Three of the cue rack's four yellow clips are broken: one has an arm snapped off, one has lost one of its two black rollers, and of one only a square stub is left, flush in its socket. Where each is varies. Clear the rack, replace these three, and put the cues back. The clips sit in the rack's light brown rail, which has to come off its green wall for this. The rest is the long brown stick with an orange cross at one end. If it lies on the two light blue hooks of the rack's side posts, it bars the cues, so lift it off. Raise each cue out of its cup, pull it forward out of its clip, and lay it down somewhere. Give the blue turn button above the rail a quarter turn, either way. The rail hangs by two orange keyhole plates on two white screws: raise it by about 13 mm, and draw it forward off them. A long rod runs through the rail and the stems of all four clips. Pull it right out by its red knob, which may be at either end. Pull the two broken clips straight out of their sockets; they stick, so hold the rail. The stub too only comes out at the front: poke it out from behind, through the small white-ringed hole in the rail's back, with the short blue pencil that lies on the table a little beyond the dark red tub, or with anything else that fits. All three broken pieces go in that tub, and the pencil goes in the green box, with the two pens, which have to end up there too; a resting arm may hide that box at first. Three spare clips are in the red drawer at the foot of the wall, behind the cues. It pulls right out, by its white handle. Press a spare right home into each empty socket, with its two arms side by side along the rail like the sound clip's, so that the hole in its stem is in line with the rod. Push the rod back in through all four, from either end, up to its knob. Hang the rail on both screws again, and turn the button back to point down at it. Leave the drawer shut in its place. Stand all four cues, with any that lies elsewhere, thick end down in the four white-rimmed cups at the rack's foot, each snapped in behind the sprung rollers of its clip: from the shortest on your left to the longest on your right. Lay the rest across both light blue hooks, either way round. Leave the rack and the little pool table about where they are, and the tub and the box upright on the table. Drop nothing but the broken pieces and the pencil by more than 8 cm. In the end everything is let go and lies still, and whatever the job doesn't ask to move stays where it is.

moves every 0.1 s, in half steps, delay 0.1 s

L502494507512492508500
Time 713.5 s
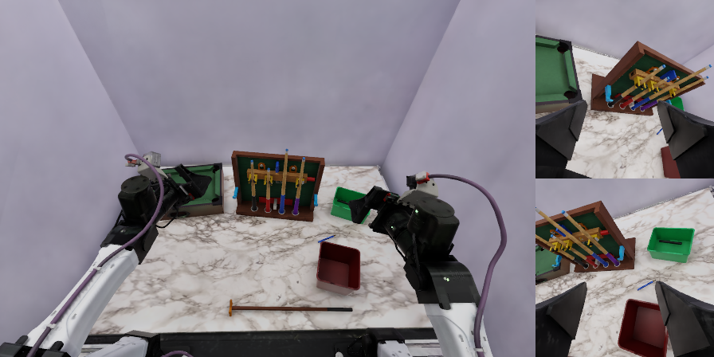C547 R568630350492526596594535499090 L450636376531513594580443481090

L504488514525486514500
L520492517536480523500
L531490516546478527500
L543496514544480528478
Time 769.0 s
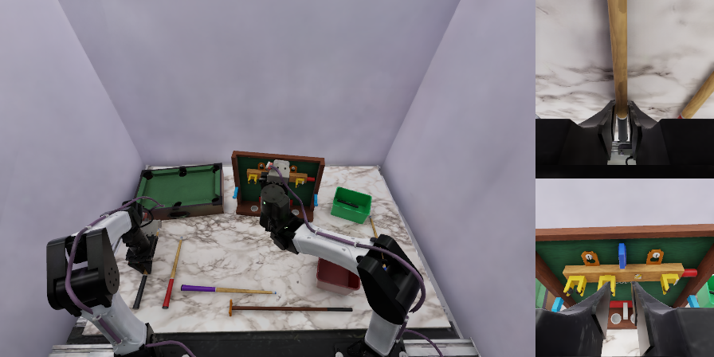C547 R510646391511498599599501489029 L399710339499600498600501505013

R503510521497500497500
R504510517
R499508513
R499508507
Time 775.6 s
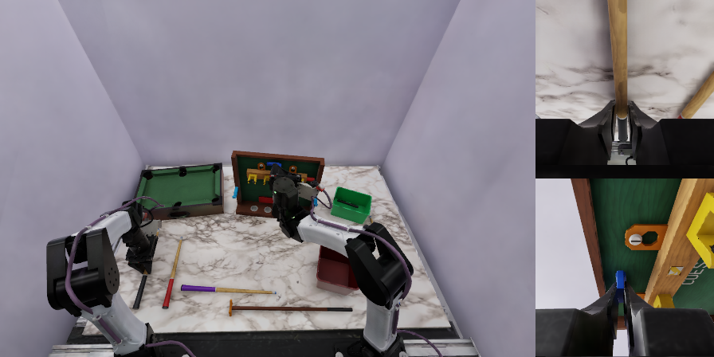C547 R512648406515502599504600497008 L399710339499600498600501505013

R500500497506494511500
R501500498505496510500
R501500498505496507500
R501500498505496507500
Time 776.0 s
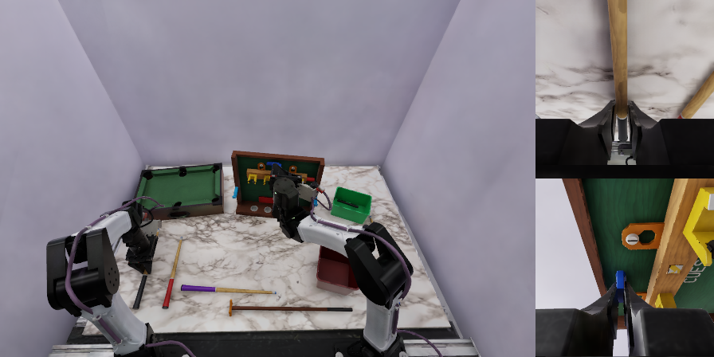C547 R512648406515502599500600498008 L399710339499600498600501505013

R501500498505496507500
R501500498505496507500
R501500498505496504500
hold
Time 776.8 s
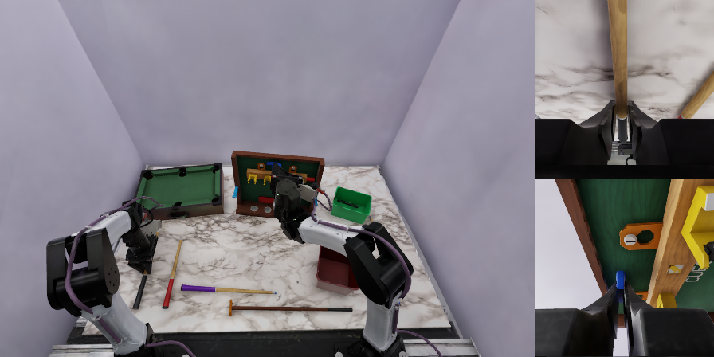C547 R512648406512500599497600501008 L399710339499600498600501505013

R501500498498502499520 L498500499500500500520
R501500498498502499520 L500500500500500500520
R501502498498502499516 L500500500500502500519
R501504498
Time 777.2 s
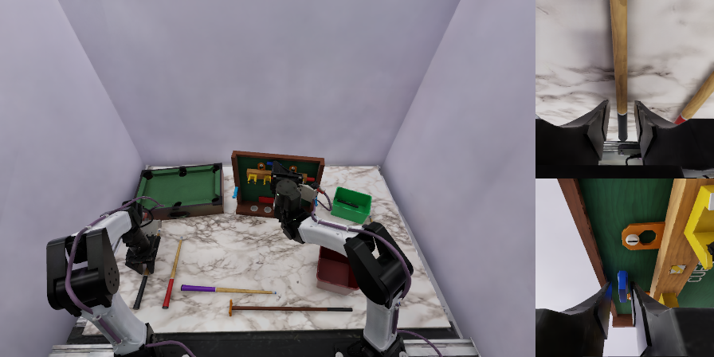C547 R512647406512499599497600501027 L399710339499600498600501505031

R501506498
R501504498
R501506498
R503504500
R503504500
R503504500
R503504500
R506500481500504500500 L506476481493500496500
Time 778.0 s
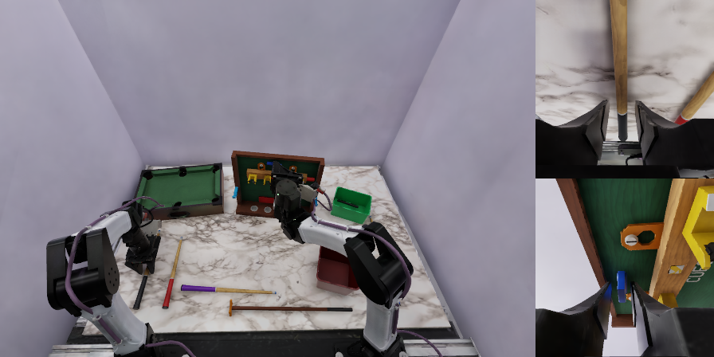C547 R512647406513500599497600501027 L399710339499600498600501505032

R509494465502508501500 L513454464484500491500
R514490448503510503500 L521432446477498490500
R496474438507498495500 L519438482498494487500
R483476434506486484500 L517454517518490486500
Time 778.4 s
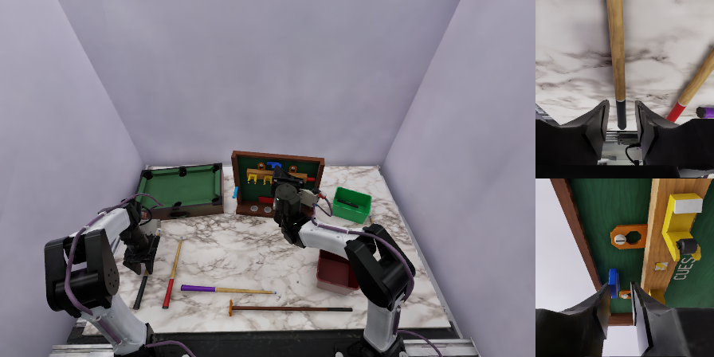C547 R513650402516501599498600499028 L400705337501600493600500504032

R475478449507476474500 L530462532527482476500
R472476462508468470500 L542462534532476467500
R473474471510462464500 L552458538534470464500
R475478470510458458500 L555456543536468465500
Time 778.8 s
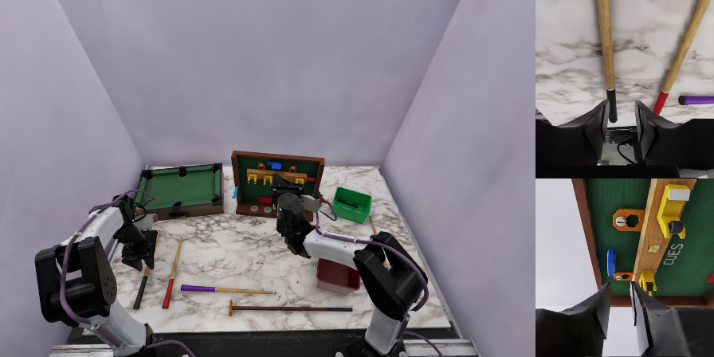C547 R511651395508501600510599498028 L404699339510599503599489510032

R482480466510458455500 L564460548534464464500
R493482465510460455500 L575466548533462462500
R500486460510460455500 L585470548530460460506
R503494457508458454500 L592468549530460460506
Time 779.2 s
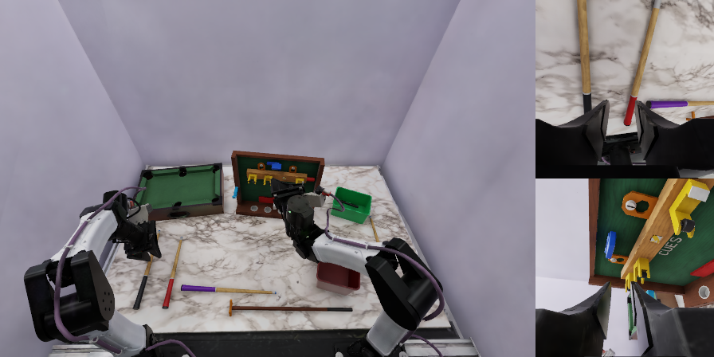C547 R510652390491501600529596502028 L411693345521595522594474522033

R498496466506466463500 L574474543524470470500
R501500466505466464500 L574472546524472470500
R502504464503466466500 L573472551524470470500
R505508464502470467500 L567478545521472473500
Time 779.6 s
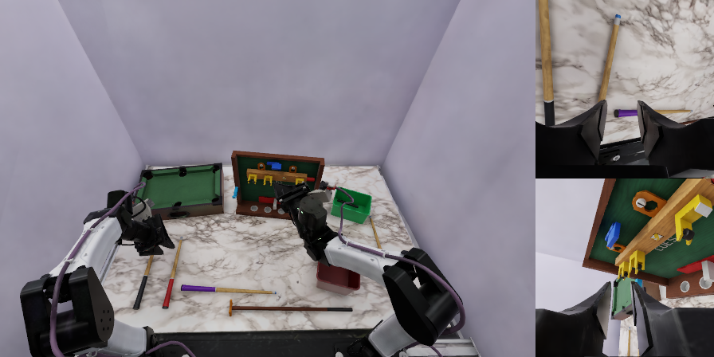C547 R512652386477503597544590508028 L421688350528589537586460530038

R512506462504470469500 L574472549524472473506
R512504460504470469500 L574466555525472471506
R512506460504470469500 L570468554525474474500
R516506458504470469500 L574462555527472473500
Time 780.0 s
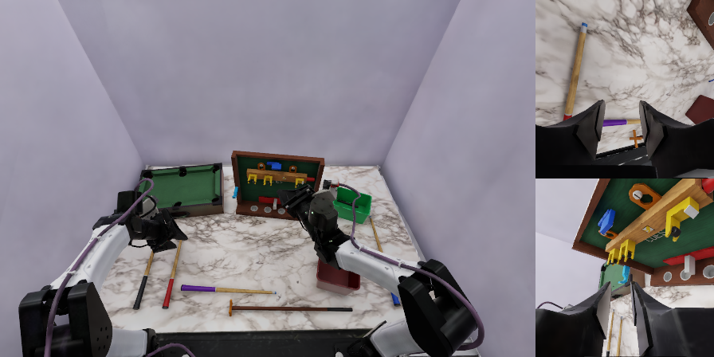C547 R516654381467508594555583512028 L431685354532582548578449535043

R516506455504468469500 L575460558528470471500
R516510458502470470500 L569462555528472474500
R518510455504468469500 L568458559530470475506
R519510451502466467500 L568456562531468474506
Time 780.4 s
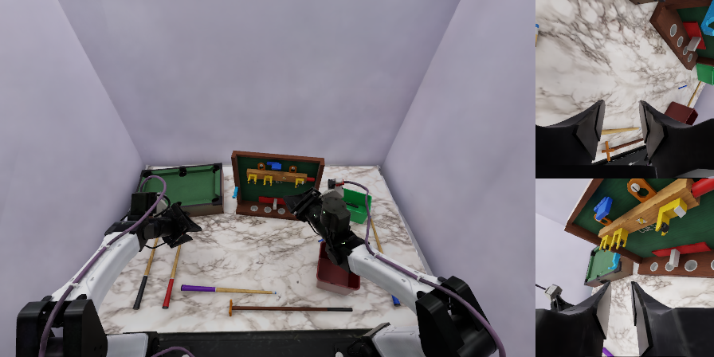C547 R520655376459513590563575518028 L443680360535573559569437537044

R518512452502468470500 L563458558530470475500
R521510449502468470500 L566454558531470474500
R521514446504466469500 L565450560534468474500
R519516451502468470500 L559452554531470477500
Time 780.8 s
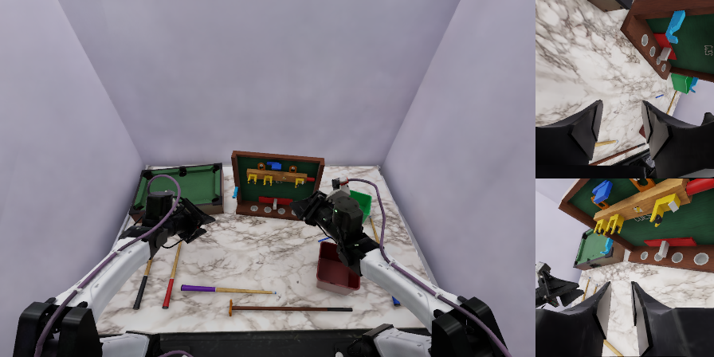C547 R525656370451518585570567526028 L454676365535563569559428536049

R522514448502466470505 L562450554531470474506
R525512445502466470505 L563446555534470471506
R521510449502468473500 L554454553531472474500
R522508445504464471500 L560458553531470471500
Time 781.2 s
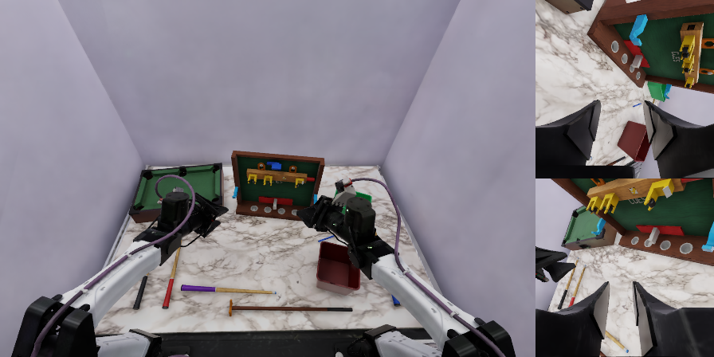C547 R530658364445526580575557533032 L465670370535551579548418531054

R522506439505462470500 L560460556529468470500
R520504443504462471500 L556462552528468471500
R524494439508460470500 L560460550528470468500
R527484439511458470500 L561456551532468467500
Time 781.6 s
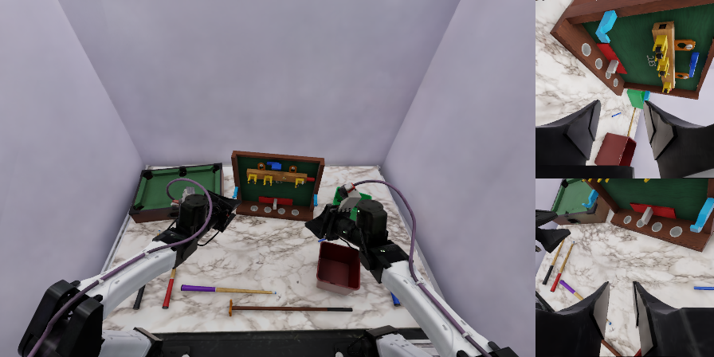C547 R536662356440535572578548541032 L476666374532539586537411527054

R522478450511464475500 L550456546529472470500
R525476447514462475500 L556446549532472467500
R526478443514460472500 L557432553536468462500
R521478452511466478500 L547428549533472465500
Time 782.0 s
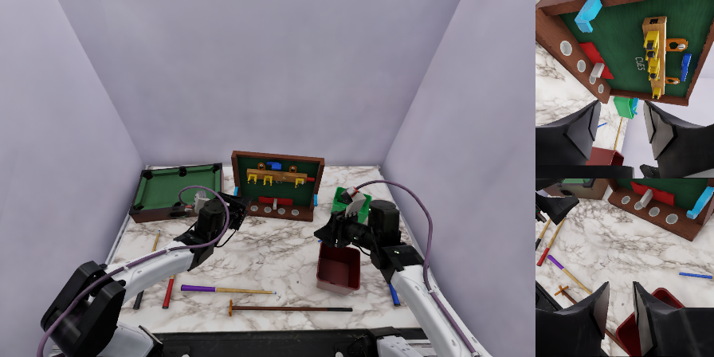C547 R542662349437542565577537552032 L486666378526530592527407523054

R525474450514464475500 L557436545534474464500
R529474446514462472500 L554442542533472462500
R536472449515464471500 L555442546537470458500
R537470455515466471500 L558446540538470456500
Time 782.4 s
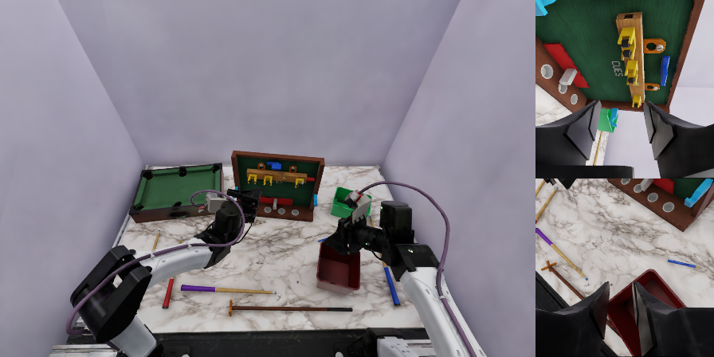C547 R548661343436549559575524561032 L496662384520517597515402514054

R531474453515466471500 L546456538534472461500
R527478452512464471500 L538462539529474464500
R525478456511466472500 L532478533520484475500
R522478463510470477500 L526492525512494484500
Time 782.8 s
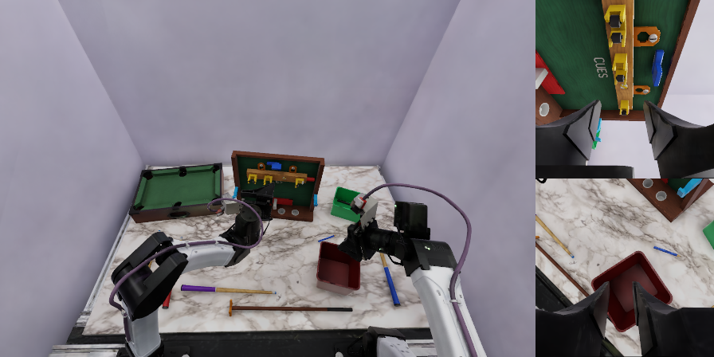C547 R556659338439557555571509570032 L505661389512504599503400504054

R517480472509474484500 L522502517507500492500
R506478490508484494500 L518504513504500495500
R497476503509492502500 L515500513504502495500
R490470515509496508500 L514502512502502494500
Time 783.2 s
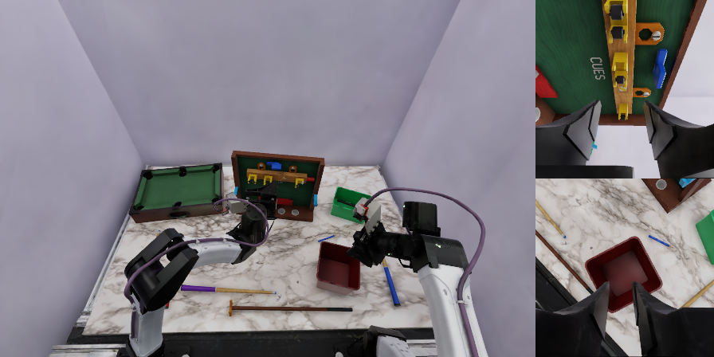C547 R560659334441562552566500575032 L508662392510502599501400502054

R490466520509500511500 L512504511
R492464525511502512500 L512508511
R490464523509502511500 L511508515
R490466520511500509500 L508508518
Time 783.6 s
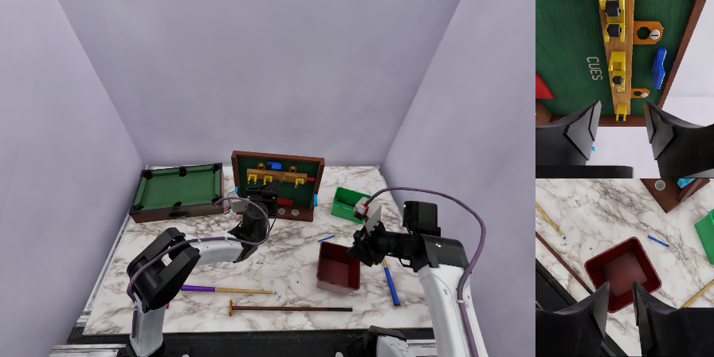C547 R560658335442562553567500574032 L509661393510502599501400502054

R490468518511498509500 L507506517
R491470516509498508500 L505506512
R490470515509496508500 L502510510
R491472513509496508500 L502510510
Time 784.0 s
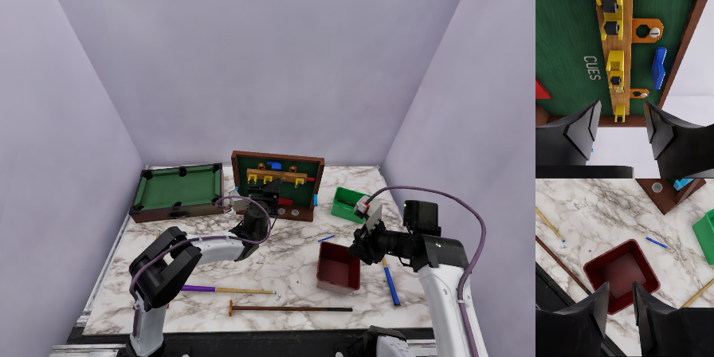C547 R560658335442561554568501573032 L510661394511501599500400501054

R489474512508496507500 L503510508
R491482508505496507500 L503510508
R495490503 L502510507
R497496500 L500504506
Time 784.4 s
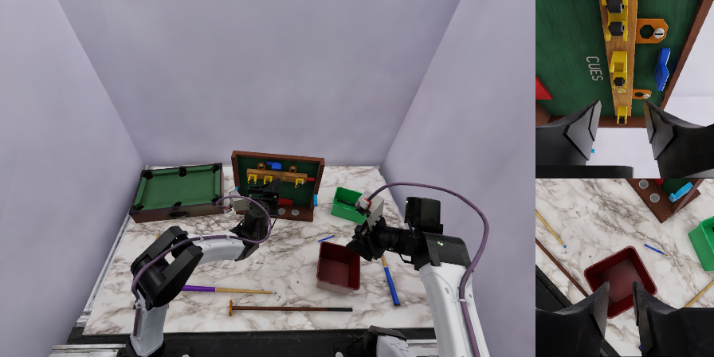C547 R559654337440558555567500574032 L510662394511502599501400502054

L500494503
L500488500
L500488500
L501490498
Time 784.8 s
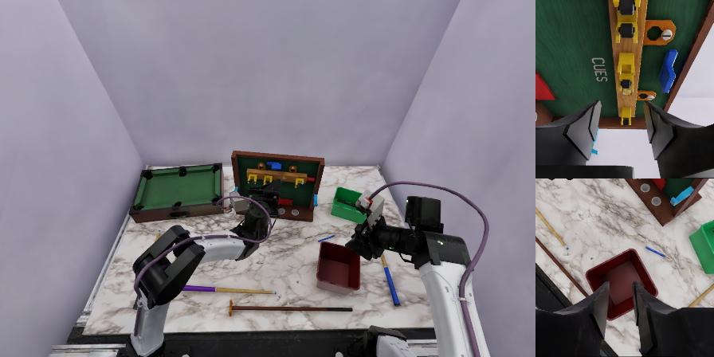C547 R559654337438557555567501574032 L510663395511502599500400502054

L501492498
L500494500
hold
hold
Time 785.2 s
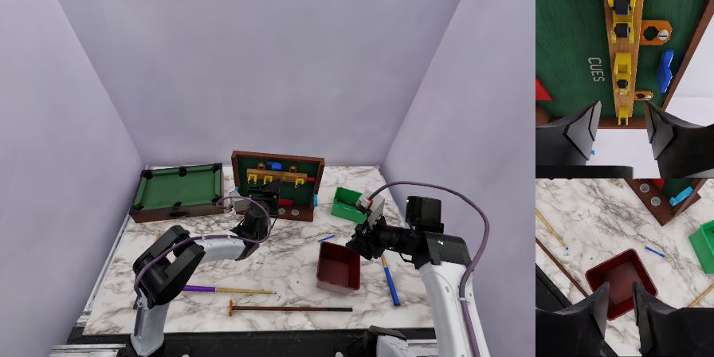C547 R559654337439557555567501574032 L510662395511501599499400501054

hold
hold
hold
hold
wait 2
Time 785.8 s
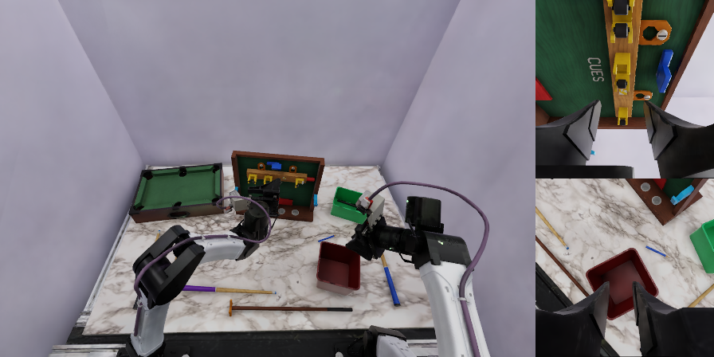C547 R559654337438557555567501574032 L510662395511501599499400501054

hold
L506502511500504503500
L514506523498510506500
L514508536498508506500
L510520540496506507500
L506536529494504510500
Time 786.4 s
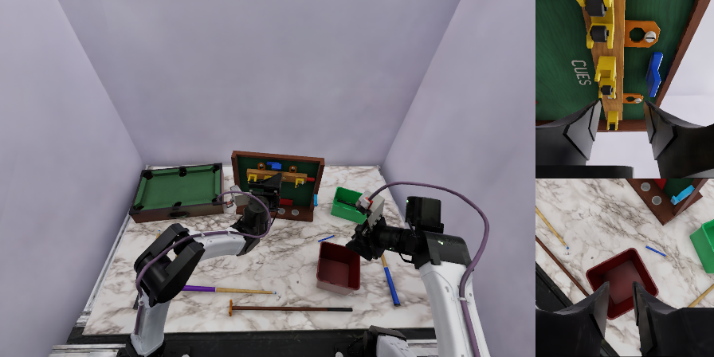C547 R559654337438557555567501574032 L511658399514498599496400498054

L504540522492502512500
L504536520492500512500
L503526521494500510500
L500524521495498509500
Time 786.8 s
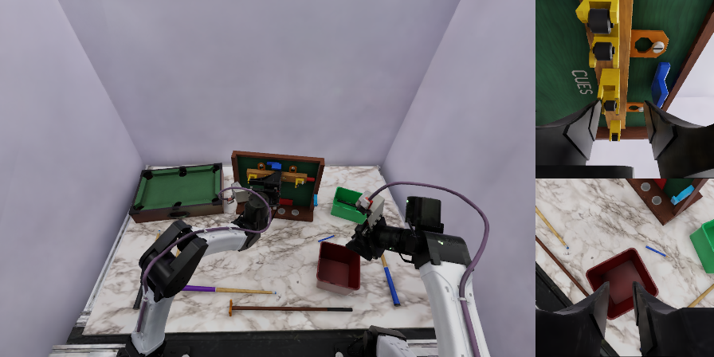C547 R559654337438557555567501574032 L512659402514498599497400499054

L498526520495498509500
L497524524496498507500
L496522526496498507500
L496522526496496507500
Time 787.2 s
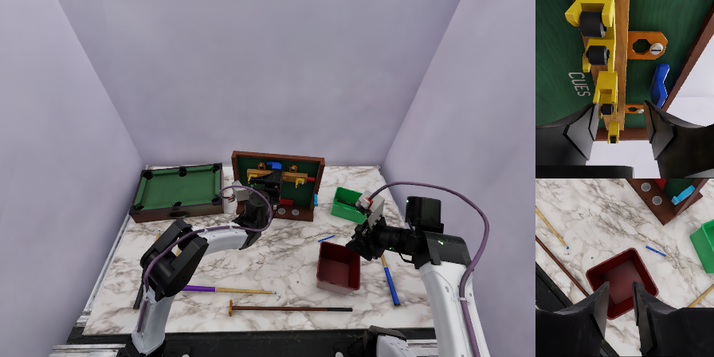C547 R559654337438557555567501574032 L512659403514498599497400499054

L492522525495496506500
L487522523495494506500
L486522522495494506500
L485522524496494505500
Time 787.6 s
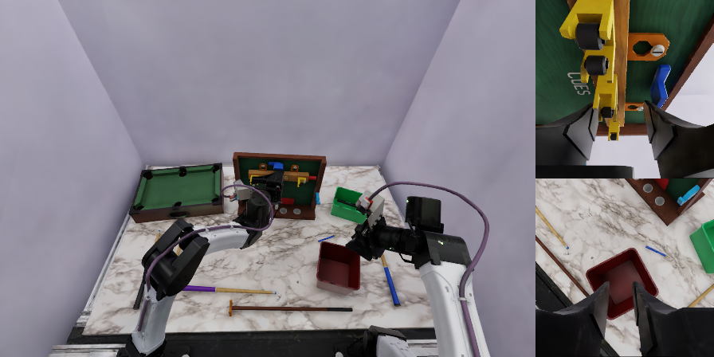C547 R559654337438557555567501574032 L514659403516498599497400499054

L486522522496494505500
L483522522496494505500
L483522522496492505500
L486518519496494505500
L488514516497496503500
L491510511
L492508509499496502500
L493506505500498500500
L496504502
L497502500
L498498496501500498500
L497500495
L495500493
L497500492
L496500489
L487502481500496500500
L478502473500492500500
L474508466499490502500
L474502463500492503500
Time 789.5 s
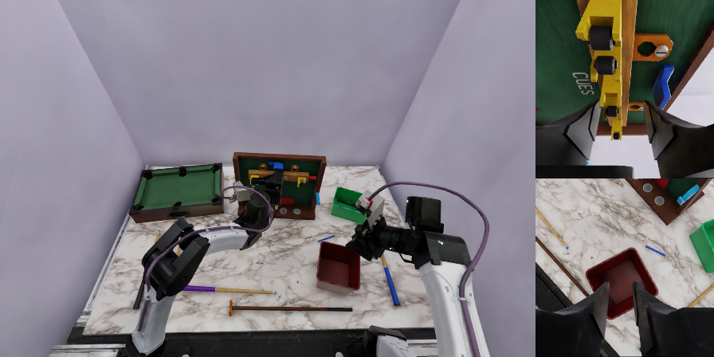C547 R559654337439557555567501574032 L512661403515499599498400500054

L481488464503494500500
L487480467
L490484470503498500500
L491490468
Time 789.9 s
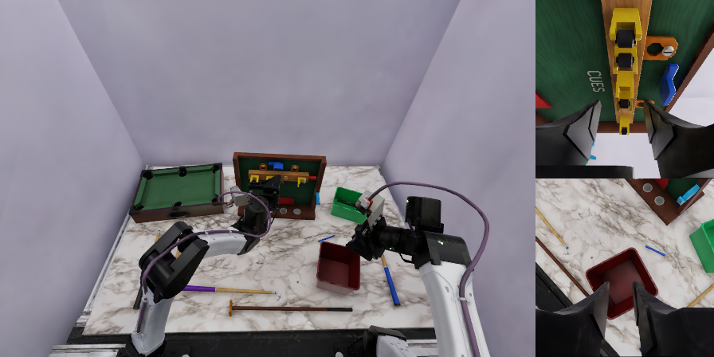C547 R559654337439557555567501574032 L511663400513500599499400500054

L492496466499500504500
L492492469
L493490475
L492488479
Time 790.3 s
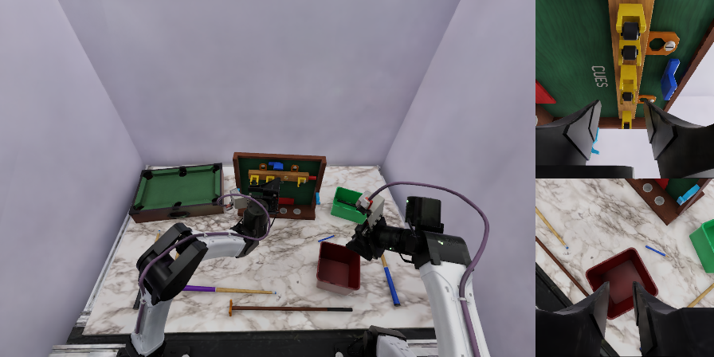C547 R559654337439557555567501574032 L510664398514501599499400501054

L492490482
L492490482
L493490483
L495488485
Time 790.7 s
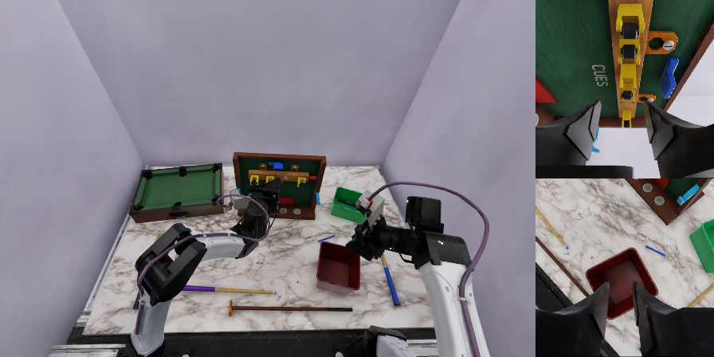C547 R559654337439557555567501574032 L510664397514501599500400501054

L497492492
L498498496
L497506500
L499506502
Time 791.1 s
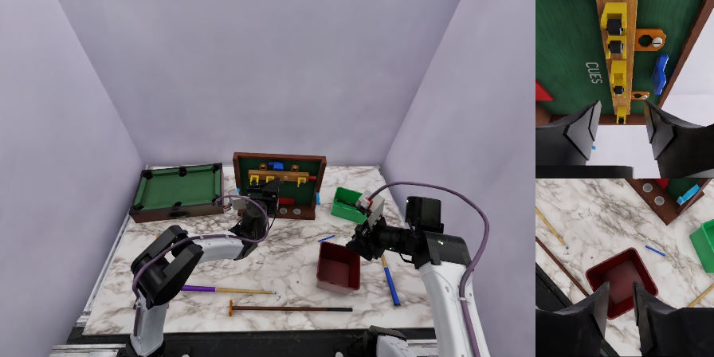C547 R559654337439557555567501574032 L509662395513500599500400500054

L502504501
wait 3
L503510518496492502500
L504518532493486505500
L504516532495486503500
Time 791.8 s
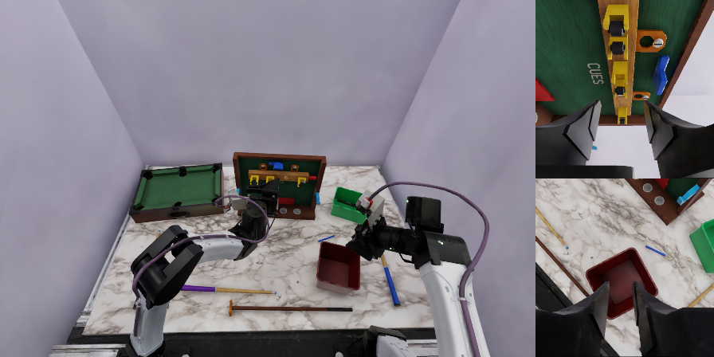C547 R559654337439557555567501574032 L509661395512500599500400500054

L514524539493490505500
L518538537492494506500
L521542534491496508500
L519536533492500506500
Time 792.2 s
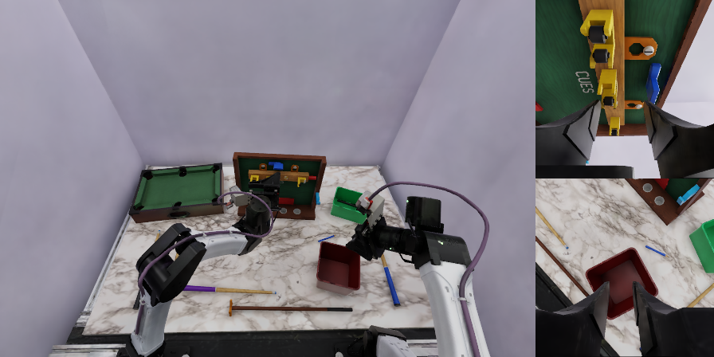C547 R559654337439557555567501574032 L510659399507499600499400499054

L515532529493502505500
L516526530495502503500
L513526530495502503500
L510528530495502503500
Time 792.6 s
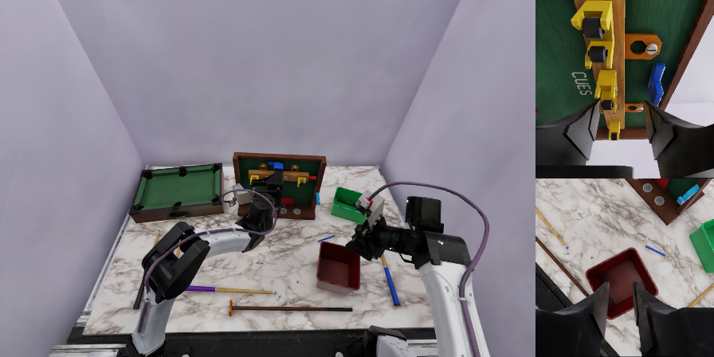C547 R559654337439557555567501574032 L512659402507498600499400499054

L506528532
L505528531495502503500
L504530525495502503500
L506530524495502503500
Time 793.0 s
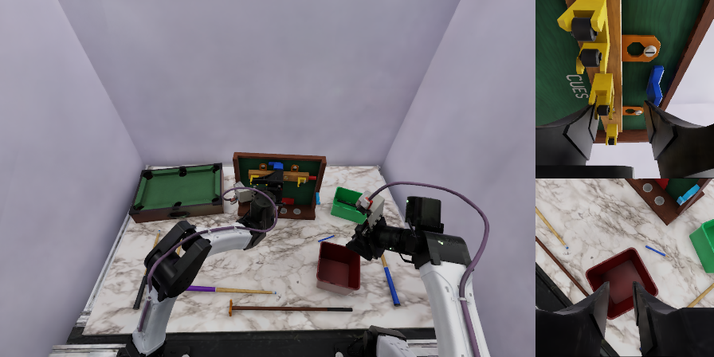C547 R559654337439557555567501574032 L513658403507498600498400498054

L506530524495502503500
L506530524495502503500
L506530524495502503500
L506530524495502503500
L506530524495502503500
L506530524495502503500
L504524520496500502500
L501520517
L501516514499500502500
L499512510
L499510507
L499506504500498500500
L499504502
L497500497
L496502499
L495502496
L497502495
L497502492
L498502485
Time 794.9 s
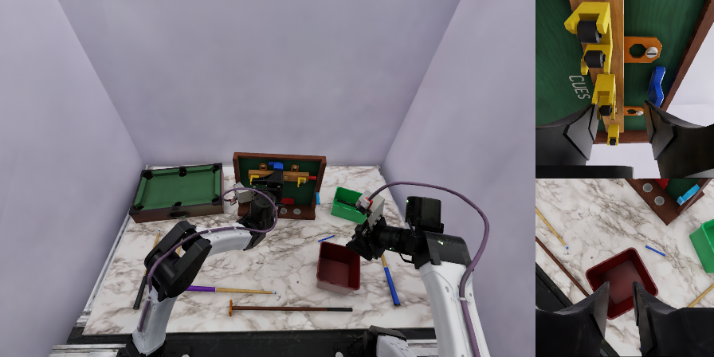C547 R559654337439557555567501574032 L512659403506498600498400498054

L496502475
L497502470
L497496470
L497488476503500497500
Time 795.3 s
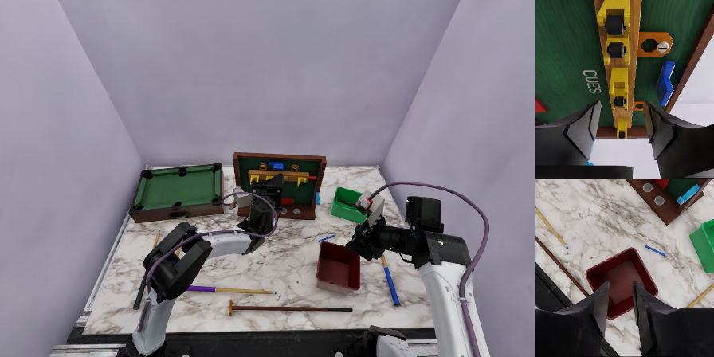C547 R559654337439557555567501574032 L512662400506500600500400500054

L497490482
L499492483498500499500
L499496483
L500502482497502500500
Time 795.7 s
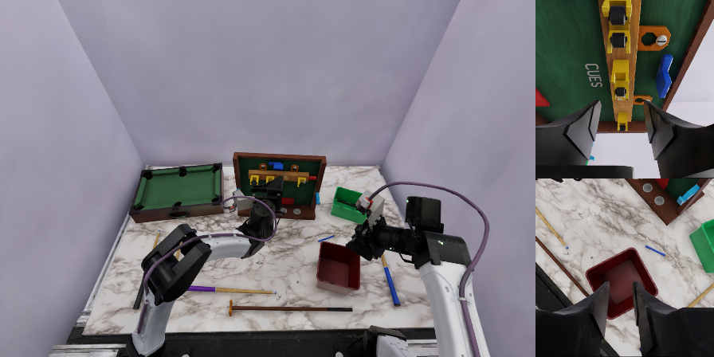C547 R559654337439557555567501574032 L512662397506500600500400500054

L500504484
L499502492
L500498494
L498496496
